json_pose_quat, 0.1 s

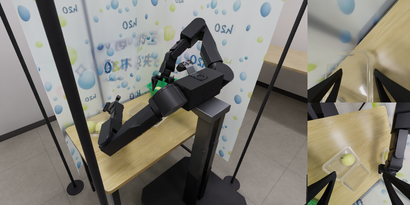R 255 25 266, -12 52 -85, 37 82 45, 93. L 535 261 58, 76 3 -65, -47 -65 -59, 65. Camera -484 703 864, 63 -53 -56, -65 -76 0
{"right": {"position": [0.255, 0.025, 0.266], "rotation": [0.109, -0.164, -0.947, -0.254], "gripper": 0.093}, "left": {"position": [0.535, 0.261, 0.058], "rotation": [0.188, -0.827, 0.372, -0.377], "gripper": 0.065}}

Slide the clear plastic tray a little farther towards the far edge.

{"right": {"position": [0.255, 0.024, 0.264], "rotation": [0.112, -0.167, -0.947, -0.251], "gripper": 0.094}, "left": {"position": [0.530, 0.248, 0.055], "rotation": [0.246, -0.795, 0.391, -0.393], "gripper": 0.066}}
